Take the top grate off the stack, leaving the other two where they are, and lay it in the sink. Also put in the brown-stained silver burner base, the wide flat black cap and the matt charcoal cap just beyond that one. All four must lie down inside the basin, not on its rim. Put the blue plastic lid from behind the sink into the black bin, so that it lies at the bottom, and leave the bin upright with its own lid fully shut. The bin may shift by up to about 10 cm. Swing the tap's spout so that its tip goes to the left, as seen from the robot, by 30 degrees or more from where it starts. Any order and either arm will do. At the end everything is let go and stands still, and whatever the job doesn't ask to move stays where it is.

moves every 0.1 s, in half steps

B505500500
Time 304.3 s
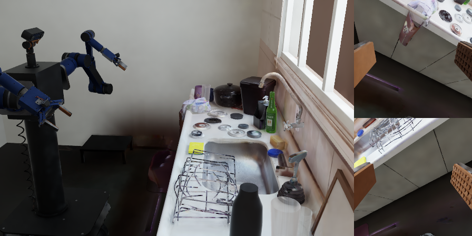C520 R394622577579561493459543420076 L420624834578562493522463410076 E500530

B510500499
B515500499
B518500499
L498504498 B519500499
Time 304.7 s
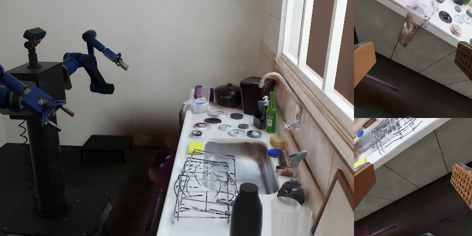C520 R397622577579561493459543420076 L423624834578562493522463410076 E500530

B519500498
B519500498
B519500498
B519500498
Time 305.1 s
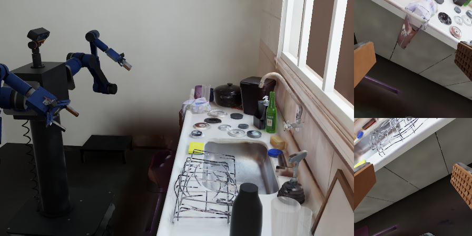C520 R402622576579561493459543420076 L428624833578562493521463409076 E500530

B519500498
B519500498
B519500498
B519500499
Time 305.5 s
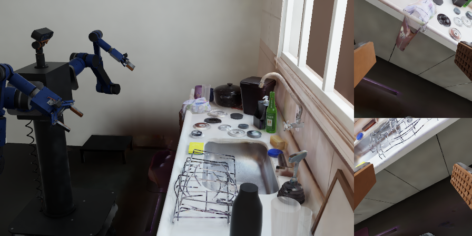C520 R406622575579561492459543420076 L434624832578563493521463409076 E500530

B519500498
B519499498
B519499498
B519499498
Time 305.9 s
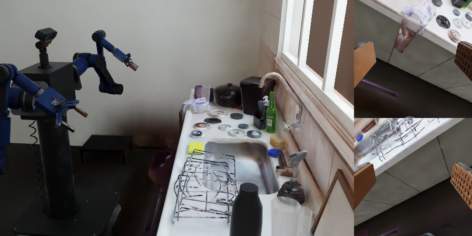C520 R411622574579561492459543420076 L439624831578563493521463409076 E500530

B519499498
B519499498
B519499498
B519499498
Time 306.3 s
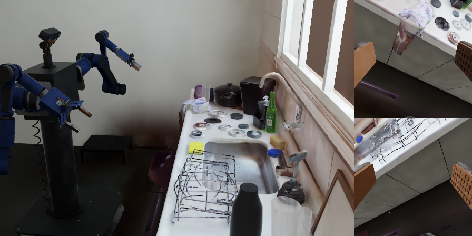C520 R415622573579561492458543420076 L444624830578563492520463409076 E500530

B519499498
B519500498
B519500498
B519500498
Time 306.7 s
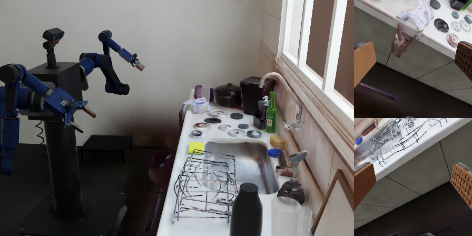C520 R420622572579561492458543420076 L450624830578563492520463409076 E500530

B519499498
B518499498
B518499498
B518499498
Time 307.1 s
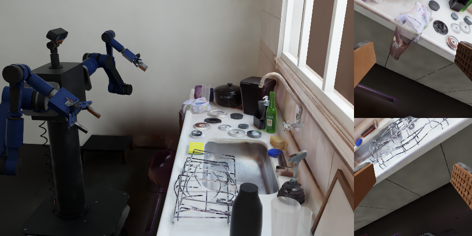C520 R423622572579561491458543420076 L454624829578563492520463409076 E500530

B519499498
B519499498
B519499498
B519499498
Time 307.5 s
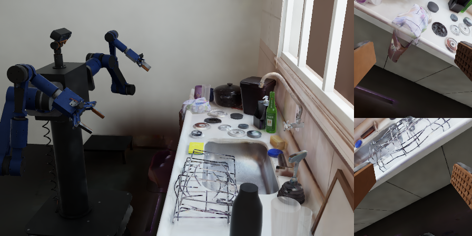C520 R428622571579561491458543420076 L460624828578563491520463409076 E500530

B519499498
B519499498
B519500498
B519500498
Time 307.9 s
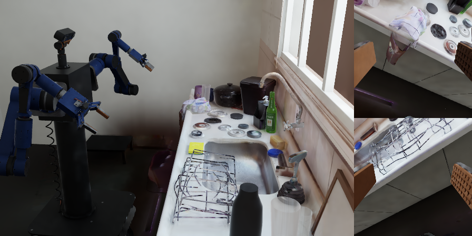C520 R433622570579561491457543421076 L465624827578563491519463409076 E500530

B519500498
B519499498
B519499498
B519499498
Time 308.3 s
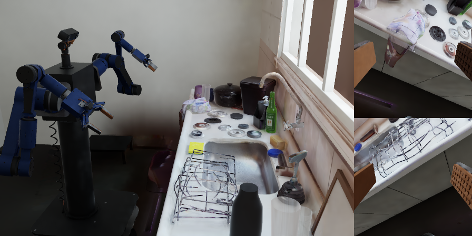C520 R437622569579561491457543421076 L471624826577563491519463409076 E500530

B519499498
B519499498
B519499498
B519499499
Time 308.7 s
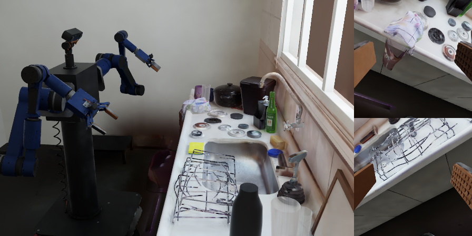C520 R442622568579561490457543421076 L476624824577563491519463409076 E500530

B519499499
B519499498
B519499498
B519499498
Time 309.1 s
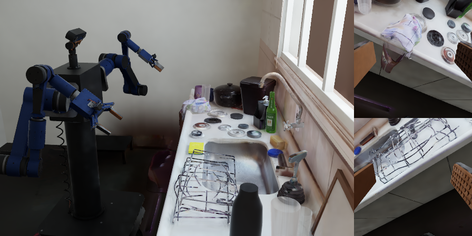C520 R446622567579561490457543421076 L481624823577563490518463409076 E500530

B519499498
B519499498
B519500498
B519500498
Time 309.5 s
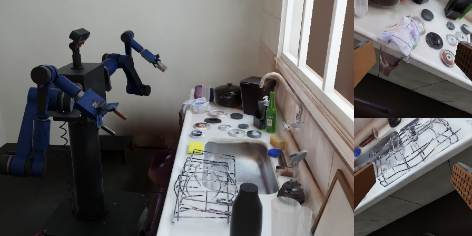C520 R451622566579561490456543421076 L486624822577563490518463409076 E500530

B519500498
B519499498
B519499498
B519499498
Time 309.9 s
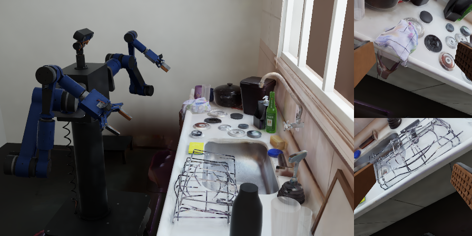C520 R455622565579561489456543421076 L492624821577563490518463409076 E500530

B519499498
B519499498
B519499498
B519499498
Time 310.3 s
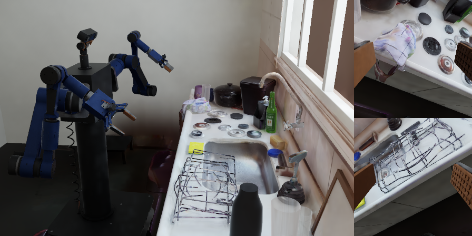C520 R459622564579561489456543421076 L497624820577563490517463409076 E500530

B519499498
B519499498
B519499498
B519499498
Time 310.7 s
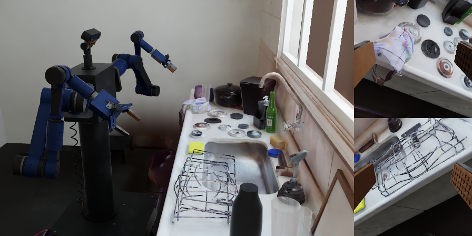C520 R464622563579561489456543422076 L502624819577563489517463409076 E500530

B519499498
B519499498
B519499498
B519499498
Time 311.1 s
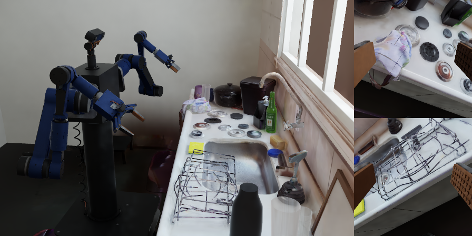C520 R468622562579561489455543422076 L508624818577563489517463409076 E500530

B519500498
B519500498
B519500498
B519499498
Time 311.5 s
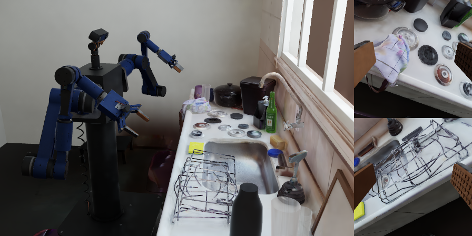C520 R473622561579561488455543422076 L513624817577563489517463408076 E500530

B519499498
B519499498
B519499498
B519499498
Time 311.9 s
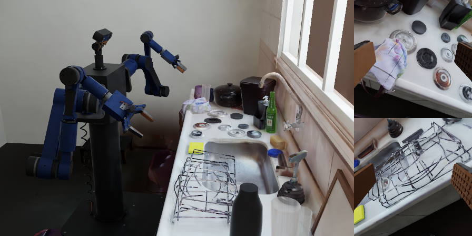C520 R477622560579561488455543422076 L518624815577563489516463408076 E500530

B519499499
B519499498
B519499498
B519499498
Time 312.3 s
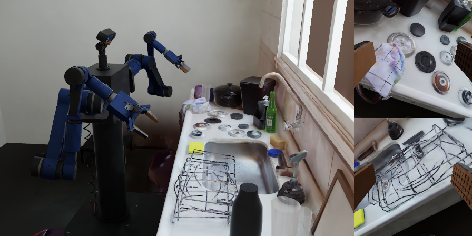C520 R481622559579561488455543422076 L523624814577563488516463408076 E500530

B518499498
B519499498
B519499498
B519499498
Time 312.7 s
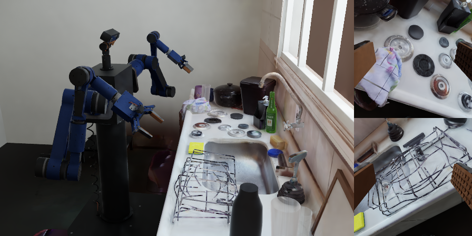C520 R486622558579561488454543422076 L528624813577563488516463408076 E500530

B519499498
B519499498
B519500498
B519500498
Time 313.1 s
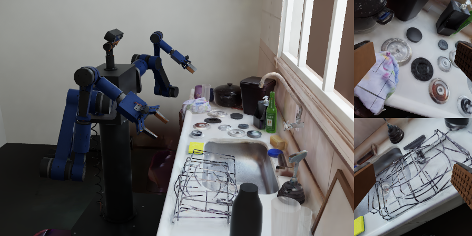C520 R490622557578561487454543423076 L534624812577563488515463408076 E500530

B519500498
B519499498
B519499498
B519499498
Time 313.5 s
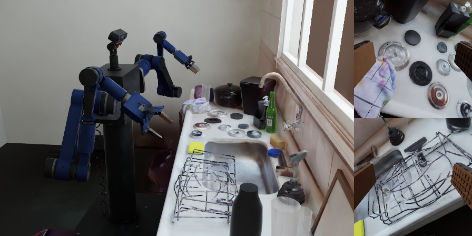C520 R494622556578561487454543423076 L539624811577563488515463408076 E500530

B514499499
B509499499
hold
hold
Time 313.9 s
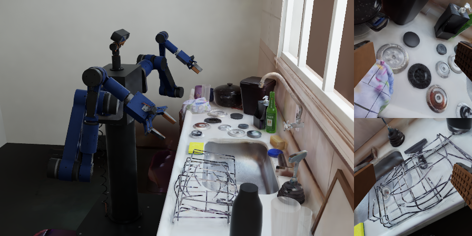C520 R497622555578561487454543423076 L542624810577563488515463408076 E500530

hold
hold
hold
L500510490499498506474
L501522482500496510474
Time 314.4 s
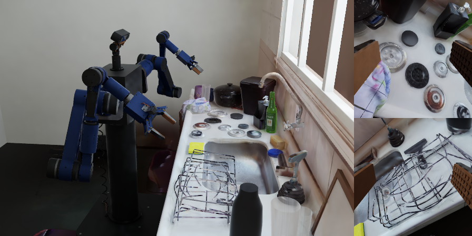C520 R497622555578561487453543423076 L542625808576563487516462409069 E500530

L496548466502490522482
L494564446500486531500
L490590435504484544500
L492598422503482548500
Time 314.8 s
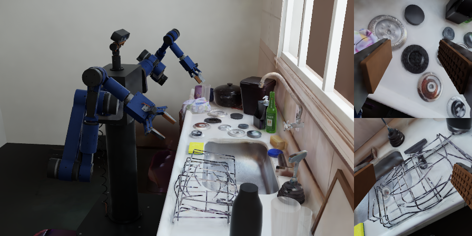C520 R497622555578561487454543423076 L542639795560580494537466413048 E500530

L490604414503484550500
L488600415503482548500
L490598414501482549500
L492598412501484549500
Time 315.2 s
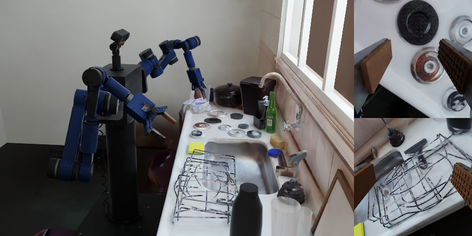C520 R497622555578561487454543423076 L541657778532595499557480420048 E500530

L491598416500482545500
L491594420499482539500
L496586434499480527500
L500582445499478518500
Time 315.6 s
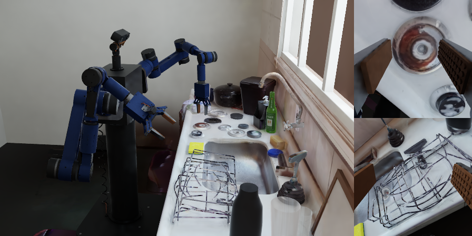C520 R496622555578561487453543423076 L540678759503600500573497432048 E500530

L501568461500482510500
L501556473500484502500
L501538484500488500500
L500524490500494502500
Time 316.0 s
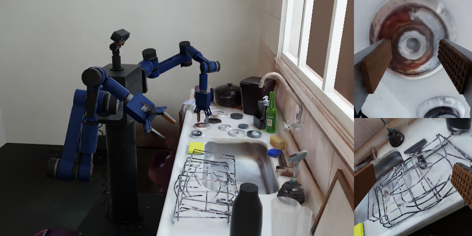C520 R496622555578561487453543423076 L540689754500600500580499440048 E500530

L499512494
L500504498
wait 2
L500502500
L498504502
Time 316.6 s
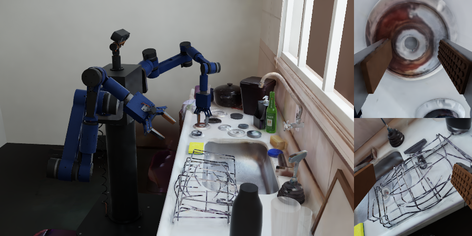C520 R496622555578561487453543423076 L540690754500600500581500441048 E500530

L498504502
L498504502
L498504502
L498504502
